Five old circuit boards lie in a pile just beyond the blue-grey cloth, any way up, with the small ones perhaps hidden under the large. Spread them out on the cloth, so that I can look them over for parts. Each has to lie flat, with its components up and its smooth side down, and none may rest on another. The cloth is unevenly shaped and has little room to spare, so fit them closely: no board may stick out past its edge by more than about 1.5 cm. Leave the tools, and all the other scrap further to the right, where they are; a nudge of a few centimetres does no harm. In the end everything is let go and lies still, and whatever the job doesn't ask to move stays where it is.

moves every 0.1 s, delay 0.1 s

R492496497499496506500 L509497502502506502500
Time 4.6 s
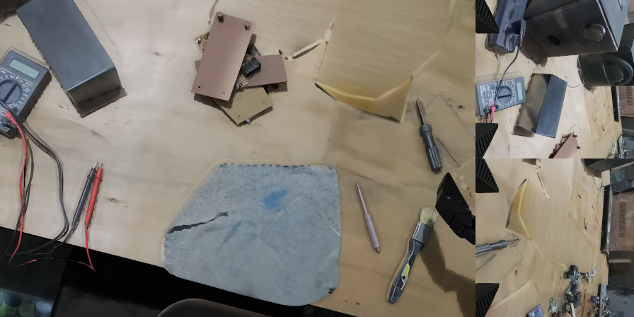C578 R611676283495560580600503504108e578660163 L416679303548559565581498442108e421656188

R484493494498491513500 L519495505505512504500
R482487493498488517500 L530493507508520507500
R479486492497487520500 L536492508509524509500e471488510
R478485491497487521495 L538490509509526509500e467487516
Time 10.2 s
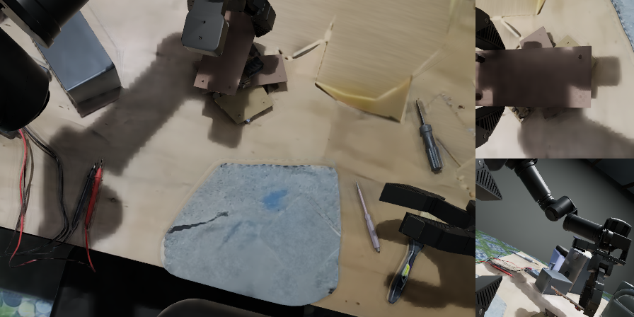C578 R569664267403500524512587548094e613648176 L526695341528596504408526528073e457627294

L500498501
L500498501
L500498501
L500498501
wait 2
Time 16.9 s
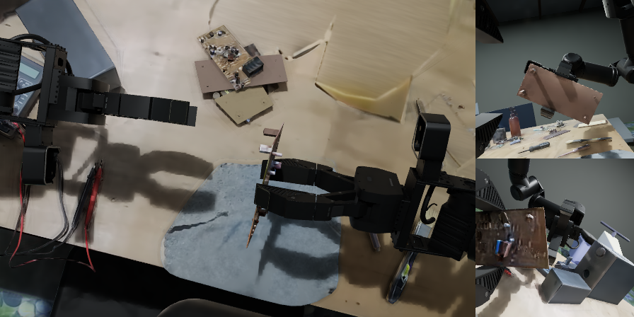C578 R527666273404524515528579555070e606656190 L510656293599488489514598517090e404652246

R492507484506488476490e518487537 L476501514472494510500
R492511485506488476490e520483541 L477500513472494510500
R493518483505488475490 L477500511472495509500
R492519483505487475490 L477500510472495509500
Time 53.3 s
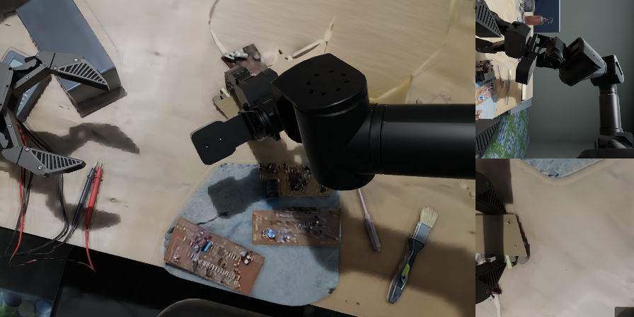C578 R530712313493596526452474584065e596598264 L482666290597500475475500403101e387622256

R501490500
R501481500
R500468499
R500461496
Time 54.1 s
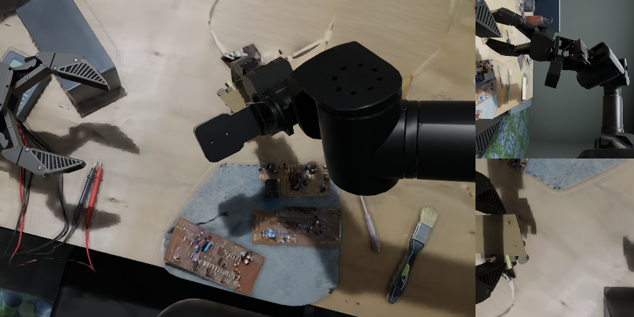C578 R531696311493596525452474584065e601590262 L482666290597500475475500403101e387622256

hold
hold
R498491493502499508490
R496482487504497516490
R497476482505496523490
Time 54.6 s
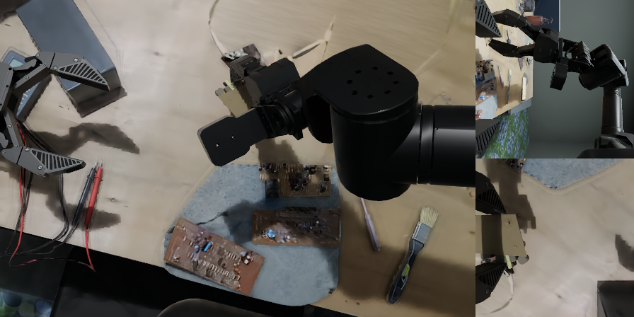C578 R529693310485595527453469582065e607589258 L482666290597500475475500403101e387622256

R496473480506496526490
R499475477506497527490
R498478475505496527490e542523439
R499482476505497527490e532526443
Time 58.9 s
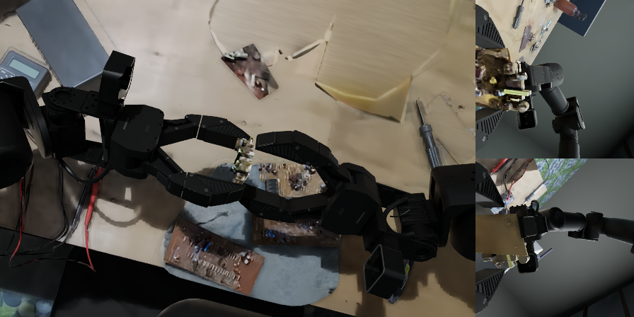C578 R522664279404494529523423560081e630619224 L528666277597500477480449416078e396634261

hold
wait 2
R514500495
R528500491
R545502492498501498500 L490503503503501503490
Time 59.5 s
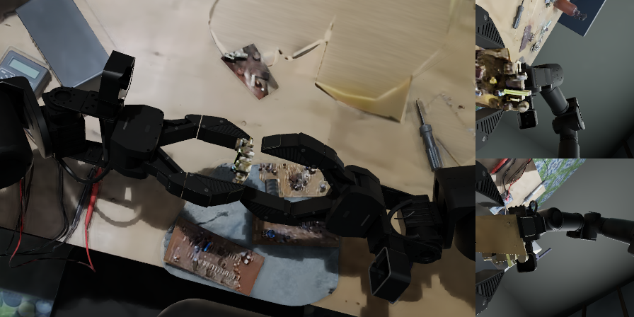C578 R525664278404494528523423560082e631618223 L528666277597500477480449416078e395633261

R553502492497501497500 L481505504505503505490
R558503502490503494500 L485510503510507512490
R557504512484504491500 L495514499514510518490
R557502520481504490500e509481479 L500511500517511519490
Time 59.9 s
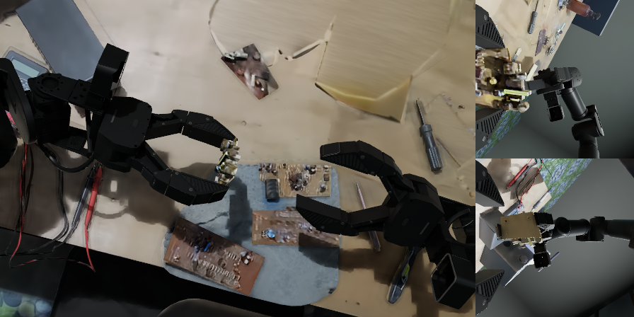C578 R545664277405502530520429568082e635612215 L523671277594515471480455413078e394629262

R556502522480505489500e508482478 L501511499517512518490
R557501522479505489500 L501512499516512518490
R557500522480505489500 L502512499516511519490
R554499521480505489500 L502513499517511519490
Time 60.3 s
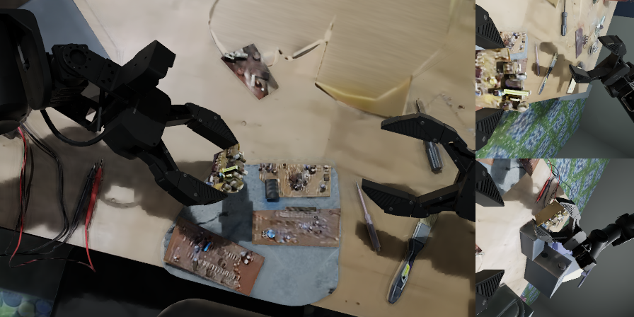C578 R568666286409527531514450585082e638605208 L523678277580548463476469408078e397624269

R553498522480505489500 L502513498517512518490e525503524
R552496523481505490500 L502515497516512519490e531505526
R553497524481505489500 L502515496515512519490
R554497524481505489500e499495513 L502515497516513518490
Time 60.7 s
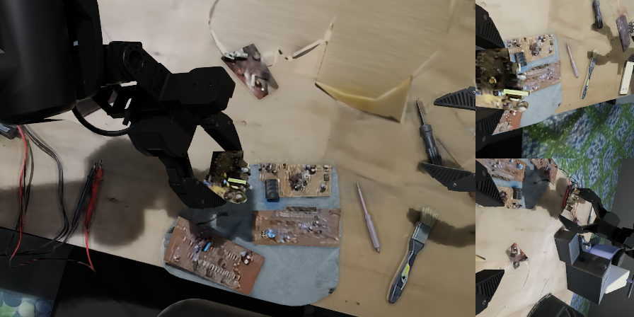C578 R590667293417550524514476596082e639599205 L523685276556576467468482407078e407625279

R552496525482504490500e497496522 L500518496516512519490
R540497520486504492500 L500519496516512519490
R530500515489503494500 L499520496516512520490
R515499508495501497500 L498523497516512520490
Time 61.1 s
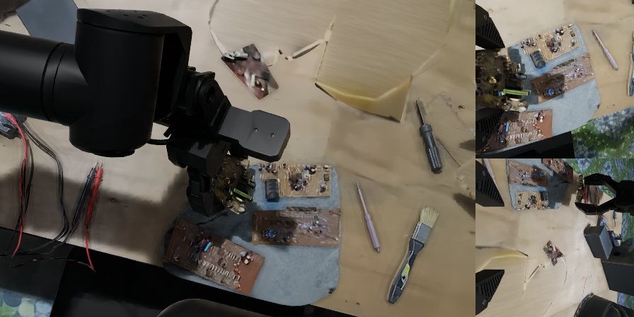C578 R608667301426565515517497599082e638597212 L523693276528594479456493410078e427623291

R505499505 L498526498516512520490
R500500500 L497532500513510517490
L497535501511508514490
L496534502506503508490
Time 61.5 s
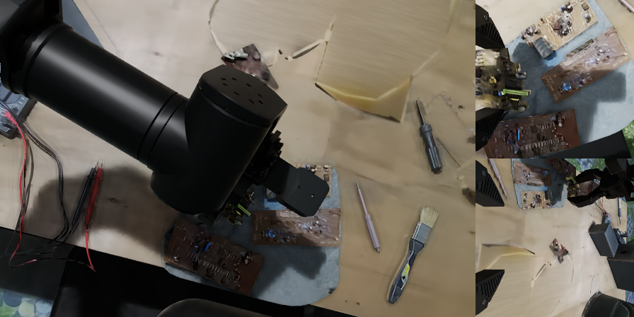C578 R611667303427567514518500598082e637596215 L523704274502600496444498417078e450620297

L497531501502501503490
L497524500
L497517498
L499508499e502498501
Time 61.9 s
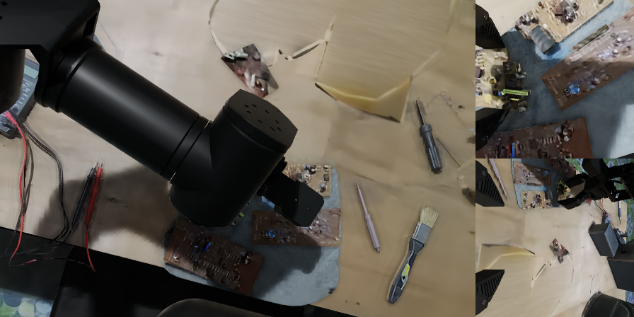C578 R611667303427567514518500598082e637596215 L522714275497600500442498418078e456622296

L499504500e502496501
L500500502500500500514
L499501501500500500511
L499501501500500500509
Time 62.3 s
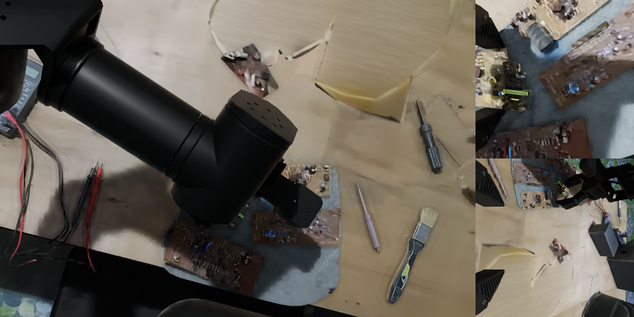C578 R611667303427567513518499598082e637596215 L523715275497600499442498418081e457622296

hold
hold
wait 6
R486503504497504496500 L500489500
R473507508495508492500 L500478500
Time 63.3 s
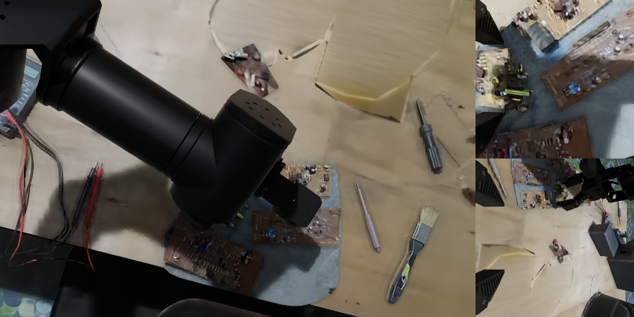C578 R610668303428568514519500598082e638596215 L522715275497600499442498418088e456621296

R456506512493510489500 L499460501
R449509514492512487500 L497450502500499499500
R443510514492512486500 L486450514500494495500
R442512514491512486500 L474456523499491492500
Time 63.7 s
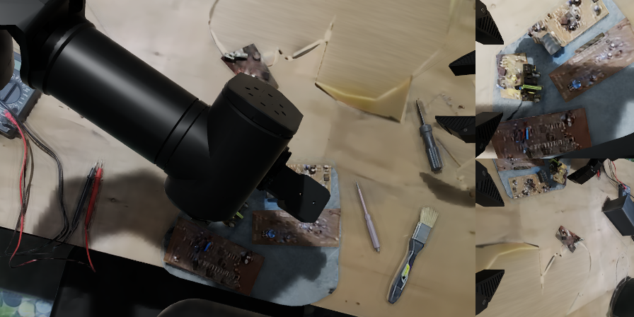C578 R595673308444581518538506592082e637591215 L520700276498600498444497417088e452614298

R442514514491511486495e482493550 L464462530498488491500e430472497
R444516514491511486495e474499560 L464464528498488490500e427469489
R442520512491512487495 L463466534499487490500
R445522513490512487500 L462468532499488490500
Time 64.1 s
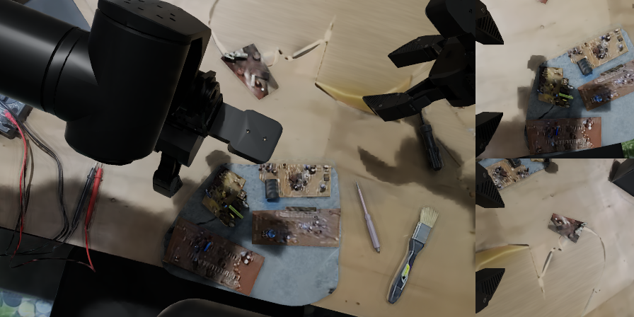C578 R574679314465592516557507582078e628588234 L506685287511599496459500409088e425605294

R447524514490512487500 L459471532499488491500
R448527515491512487500 L457474531498487491500
R449528513491512487500e426525552 L457478532498486490500
R450529513491512488500e418526544 L456480534498486490500
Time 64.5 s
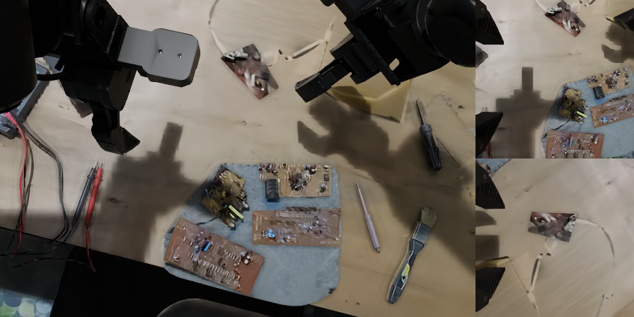C578 R554689320487599508572504569077e605591259 L489674300525597496476502403088e399598279

R457523509493510492500 L455482534497486490500
R471518507495507493500 L456484535497485490500
R489510504497504496500 L464488529498488493500
R496504500 L473490522499491495500
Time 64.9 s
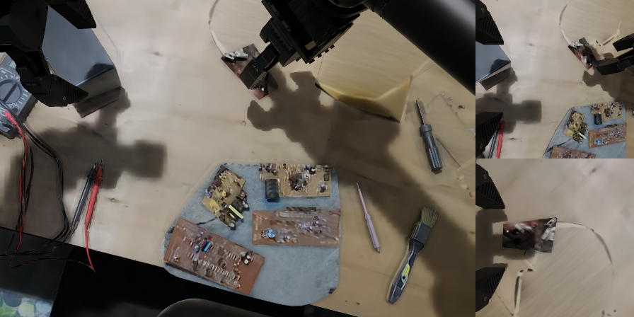C578 R540697324499600501580500560077e580597270 L472667313539592499495501400088e385599262

L487494511500496497500
L495497504
hold
hold
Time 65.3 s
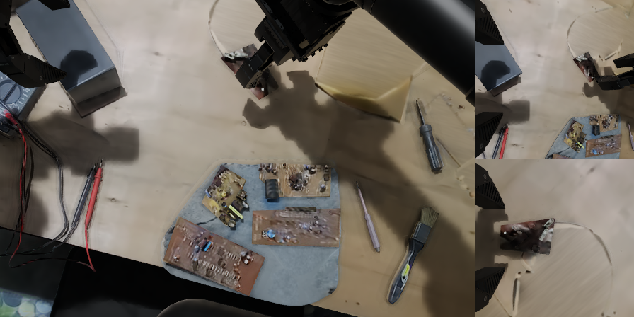C578 R539697324500600500580500559077e578598270 L467665317542591501501500400088e383599257

hold
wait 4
R499513501
R498526501
R498534499
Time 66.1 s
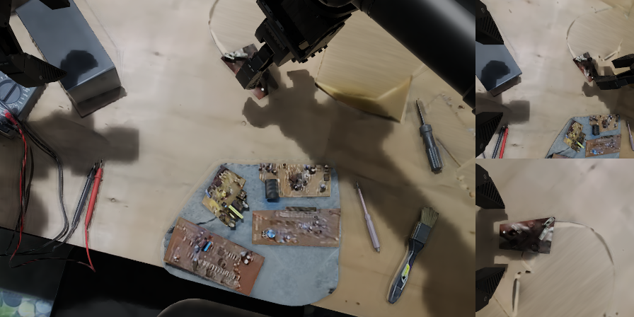C578 R539701324500600500581500559077e577600270 L467665317542591501501500400088e383599257

R498534498
R499528499
R499522499
R499512500
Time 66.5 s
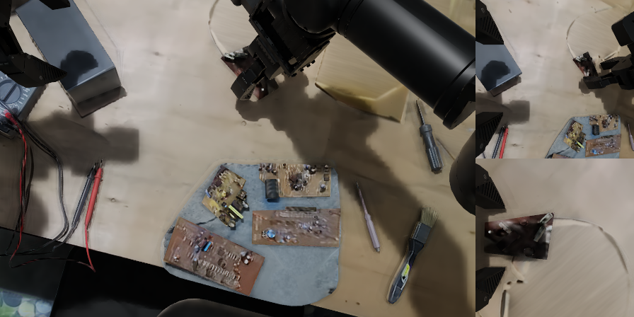C578 R539713324500600500581500559077e575606270 L467665317542591501501500400088e383599257

R499506500
R498501501501499500460
R499500501501499500460
R499500501500499500460
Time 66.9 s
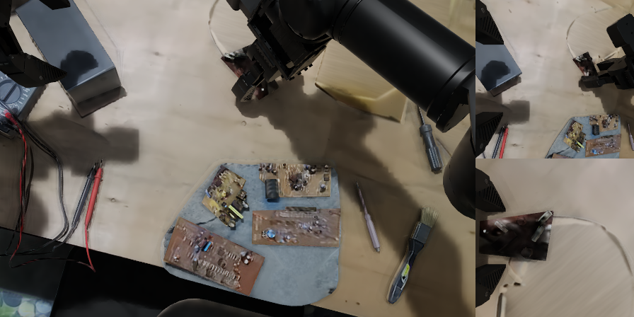C578 R539715324500600500581500559061e574607270 L467665317542591501501500400088e383599257

R499502499500500500460
R500502499500500500460
R500502499500500500460
R500502499500499500460
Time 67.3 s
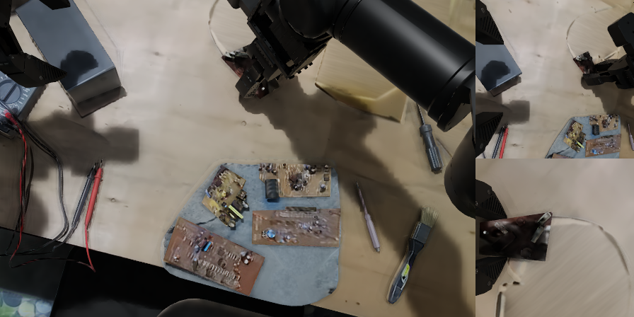C578 R539714324500600501581500559051e574607270 L467665317542591501501500400088e383599257

R499493499
R499484498
R499470498e510491500
R498461498e513487500
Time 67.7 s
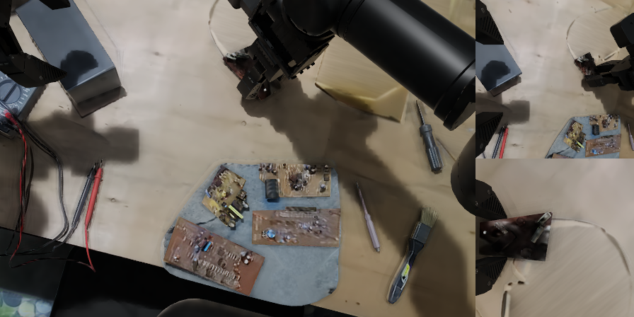C578 R540711323501600500580499560051e576605270 L467665317542591501501500400088e383599257

R495464498
R496469499
R498483500
R498493502
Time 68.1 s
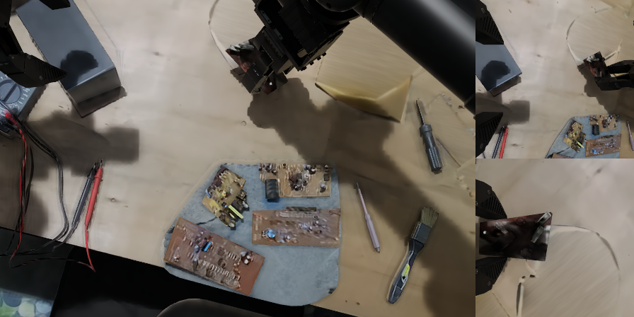C578 R539699322500600500580500560051e580601270 L467665317542591501501500400088e383599257

R498498501
R498499500
hold
R498499500
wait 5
R504498486500496500490
R507497472500491499490
